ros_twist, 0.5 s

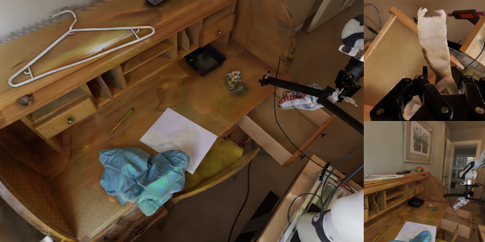R 208 -488 319, -11 30 -95, -50 80 32, 40. Camera 308 364 1054, 35 -38 -86, -74 -67 0

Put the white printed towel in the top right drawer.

twist: {linear: {x: -0.004, y: 0.010, z: -0.125}, angular: {x: 0.02, y: -0.13, z: -0.01}}
gripper: {position: 0.001}
